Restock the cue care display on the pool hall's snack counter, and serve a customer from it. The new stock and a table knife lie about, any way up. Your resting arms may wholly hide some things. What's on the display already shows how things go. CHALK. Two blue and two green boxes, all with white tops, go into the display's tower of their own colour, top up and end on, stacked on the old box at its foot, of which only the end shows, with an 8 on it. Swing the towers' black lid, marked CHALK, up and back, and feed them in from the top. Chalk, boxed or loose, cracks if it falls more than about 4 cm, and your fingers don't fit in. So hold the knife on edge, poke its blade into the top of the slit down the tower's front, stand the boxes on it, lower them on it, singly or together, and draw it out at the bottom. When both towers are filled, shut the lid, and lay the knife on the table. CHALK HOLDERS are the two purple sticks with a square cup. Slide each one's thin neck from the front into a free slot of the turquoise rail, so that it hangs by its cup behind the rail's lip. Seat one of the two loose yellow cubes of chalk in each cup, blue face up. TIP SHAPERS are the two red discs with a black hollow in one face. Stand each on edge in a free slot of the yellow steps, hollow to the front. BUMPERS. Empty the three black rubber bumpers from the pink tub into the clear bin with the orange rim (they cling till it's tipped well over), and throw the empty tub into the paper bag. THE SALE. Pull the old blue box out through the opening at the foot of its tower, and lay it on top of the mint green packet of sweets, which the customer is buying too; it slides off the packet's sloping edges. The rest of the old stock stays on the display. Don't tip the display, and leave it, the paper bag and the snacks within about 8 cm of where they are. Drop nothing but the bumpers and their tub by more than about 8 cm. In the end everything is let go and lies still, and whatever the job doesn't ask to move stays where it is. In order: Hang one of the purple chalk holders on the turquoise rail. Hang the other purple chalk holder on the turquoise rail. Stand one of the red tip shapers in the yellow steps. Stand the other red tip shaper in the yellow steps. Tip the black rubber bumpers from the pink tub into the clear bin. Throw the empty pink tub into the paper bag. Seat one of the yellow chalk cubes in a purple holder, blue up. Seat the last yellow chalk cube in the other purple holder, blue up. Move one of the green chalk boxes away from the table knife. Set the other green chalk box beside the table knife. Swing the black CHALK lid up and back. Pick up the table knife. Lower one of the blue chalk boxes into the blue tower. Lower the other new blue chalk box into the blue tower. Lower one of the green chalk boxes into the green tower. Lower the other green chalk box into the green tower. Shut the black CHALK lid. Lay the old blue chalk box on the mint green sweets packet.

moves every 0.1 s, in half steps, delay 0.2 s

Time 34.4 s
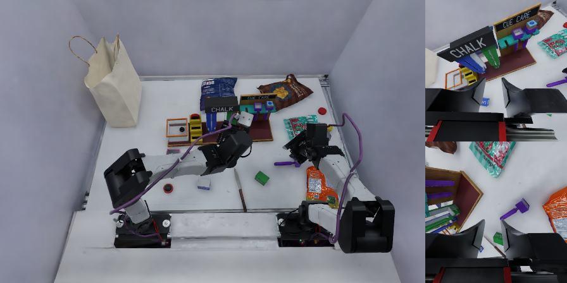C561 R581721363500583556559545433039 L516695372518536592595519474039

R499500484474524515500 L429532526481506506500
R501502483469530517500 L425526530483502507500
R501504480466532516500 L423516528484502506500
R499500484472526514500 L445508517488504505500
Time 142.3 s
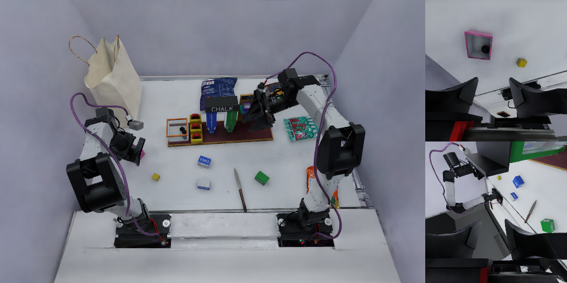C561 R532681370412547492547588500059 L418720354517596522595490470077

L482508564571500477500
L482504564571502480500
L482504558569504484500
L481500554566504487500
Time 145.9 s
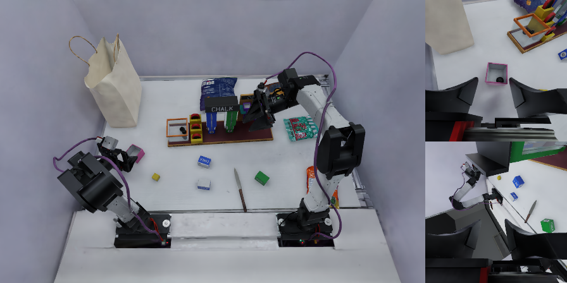C561 R532681370412547492547588500059 L412727366543531585590490458077

L504492496522508504500
L506492495521508503500
L507494493521508503500
L507494493521508503500
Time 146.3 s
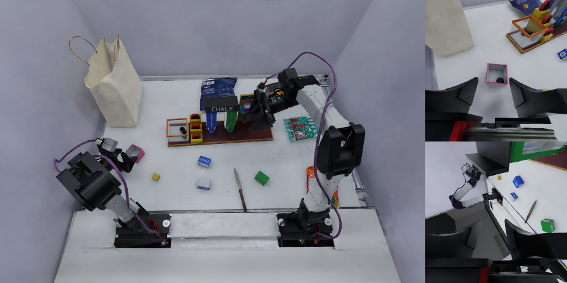C561 R532681370412547492547588500059 L412727366544527585590492456077

L507494493522508504500
L507492493522510504500
L507490493522510504500
L507490493522510504500
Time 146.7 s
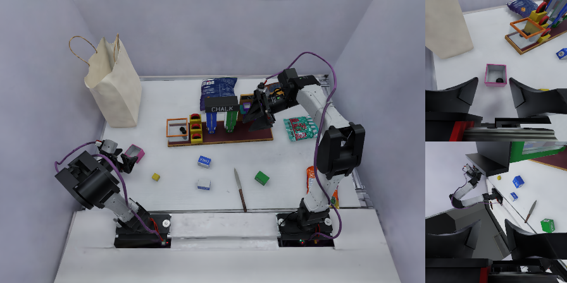C561 R532681370412547492547588500059 L412727366546523586589493454077

L507490493522510504500
L507492493521508503500
L509494492520508501500
L509496489518508500500
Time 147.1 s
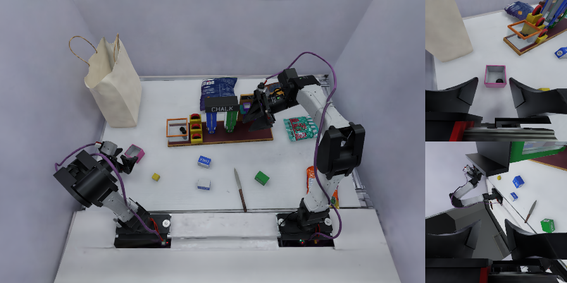C561 R532681370412547492547588500059 L412726366548519585587495452077

L508496491517506501500
L508494491514504501500
L507494493514504504500
L506494492513504502500
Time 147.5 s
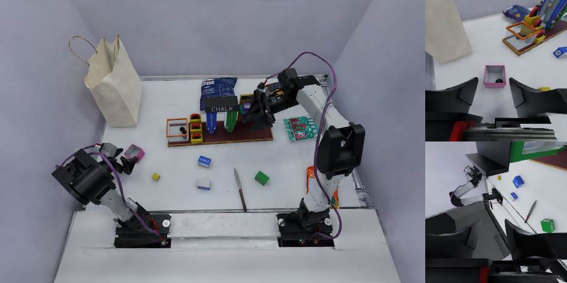C561 R532681370412547492547588500059 L413727366549516585587496451077

L506494492510504502500
L506496492507504499500
L504496496
L503498497
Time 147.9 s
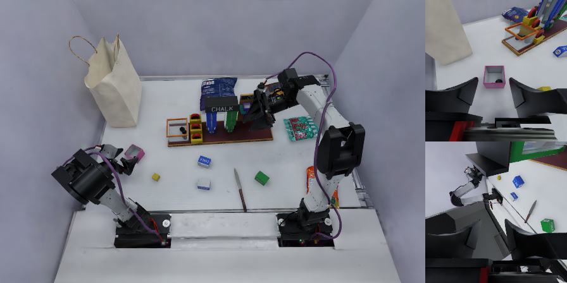C561 R532681370412547492547588500059 L413726365550514585586498450077

hold
hold
hold
hold
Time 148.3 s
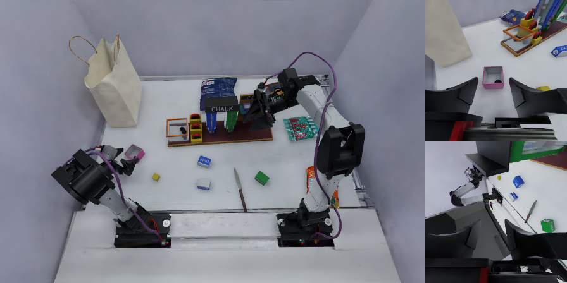C561 R532681370412547492547588500059 L414726365551512585586500448077

hold
L497502505501498501500
L495500512503496503500
L496502514503496503500
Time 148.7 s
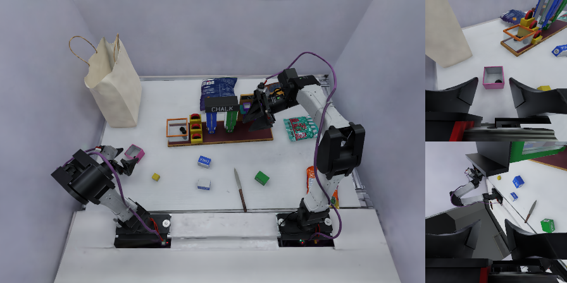C561 R532681370412547492547588500059 L413726365551512585586501448077

L496502517501494504500
L496502520501494504500
L497506521501494504500
L499510523498492504500
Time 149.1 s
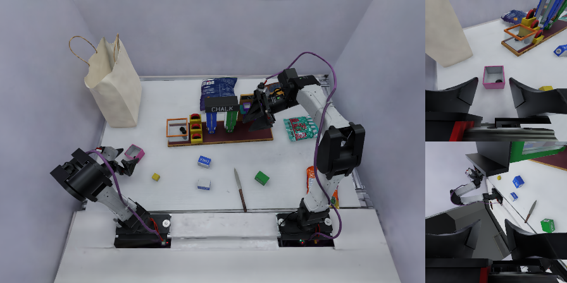C561 R532681370412547492547588500059 L414727365550510586586501449077

L497512527498492504500
L500514527498492504500
L499516525498492504500
L496512522498492504500
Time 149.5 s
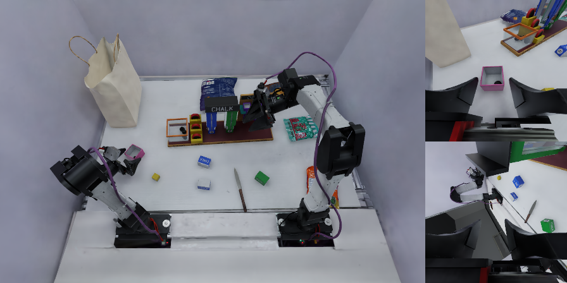C561 R532681370412547492547588500059 L415730367551510586586500449077

L496506522500492506500
L496506522500492506500
L496508520498494504500
L498512518496494501500
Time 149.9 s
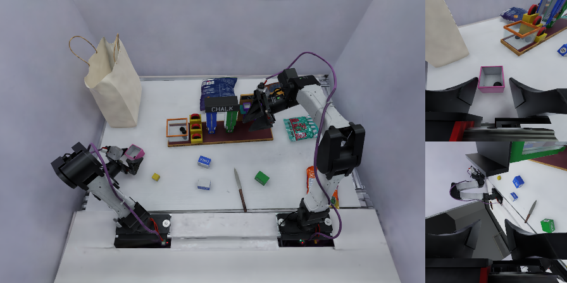C561 R532681370412547492547588500059 L417732369551510586586500449077

L496512517496494501500
L496508517496494501500
L493504517497492503500
L491498516498492504500
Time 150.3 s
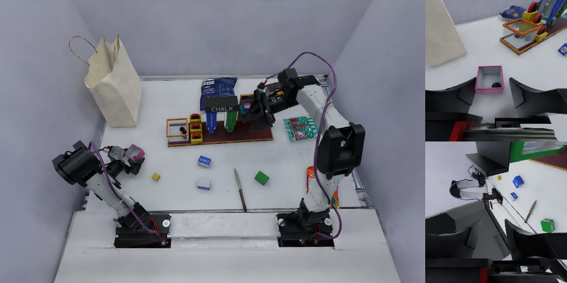C561 R532681370412547492547588500059 L418734369552511585586498448077

L489498515498492504500
L491500514500494503500
L491500514500494503500
L492500512500494503500
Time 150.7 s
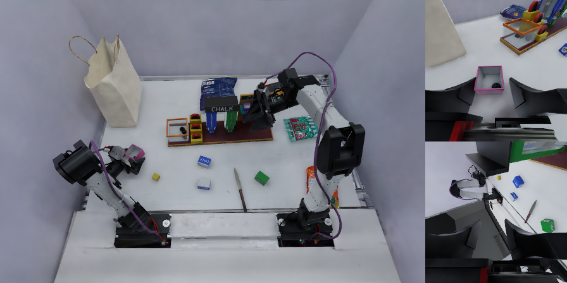C561 R532681370412547492547588500059 L418734369551511585586498449077

L492498509
L493498507
L496498504
hold
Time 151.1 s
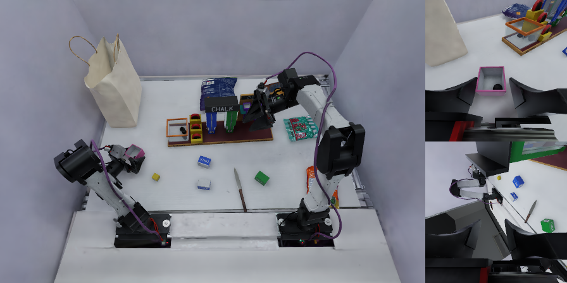C561 R532681370412547492547588500059 L417734371549512587587499451077

hold
hold
L500498500500502500466
L500500500500502500466
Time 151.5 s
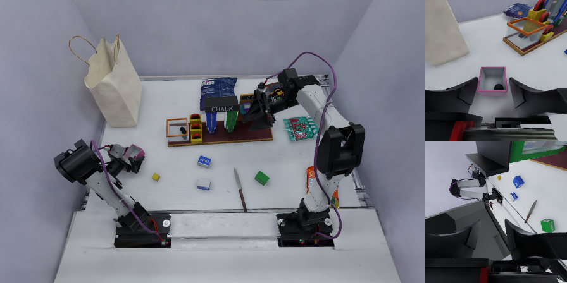C561 R532681370412547492547588500059 L417734371548512587588499452077

L500500500500502500475
L500498500500502500488
L500498500500502500488
L501500499500502500488
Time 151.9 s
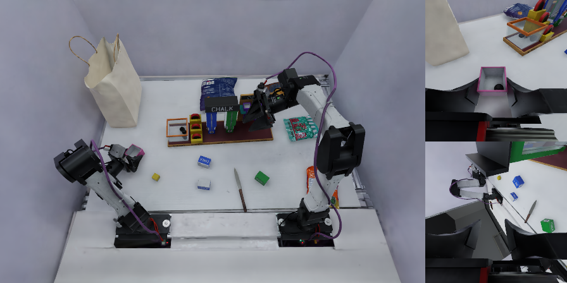C561 R532681370412547492547588500059 L417734371548512587588499452056

hold
hold
hold
hold
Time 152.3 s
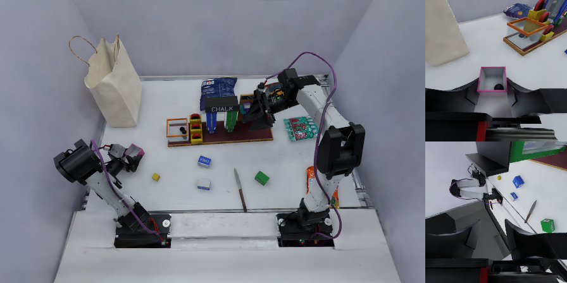C561 R532681370412547492547588500059 L416734371548512587587499451057

hold
hold
L501494499499500499490
L501492499497500497490
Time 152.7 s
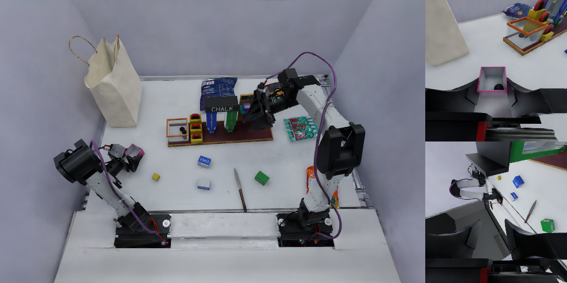C561 R532681370412547492547588500059 L416734371548513587587499451057

L499486501495498497490
L493482504
L488464513498496507490
L483452526499494514490
